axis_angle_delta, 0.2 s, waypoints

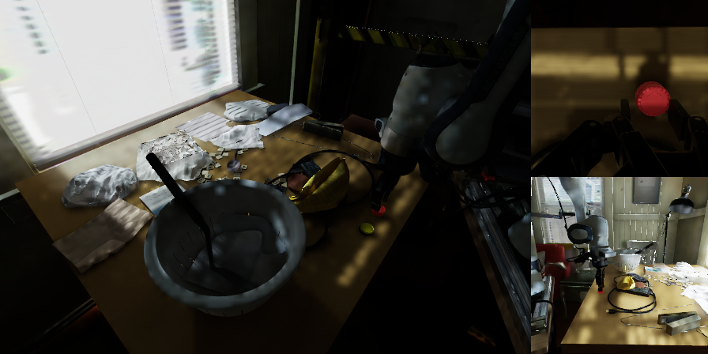R 321 -67 31, 0 -1 -100, 44 90 -1, 41. Camera 474 476 520, 20 -74 -65, -96 -26 0

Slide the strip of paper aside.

position: 0.9 -0.3 5.7; rotation: 0.64 0.03 -0.77 0.8; gripper: 4.0
